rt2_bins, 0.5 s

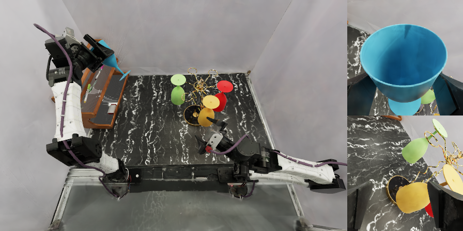R 149 -102 285, 69 72 -8, 62 -52 59, 88. L 443 322 428, 94 -22 -25, 0 -75 66, 79. Camera -126 8 851, 51 2 -86, 0 -100 -3

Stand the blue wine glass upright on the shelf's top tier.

0 126 122 107 146 156 98 0 155 172 137 166 118 152 88
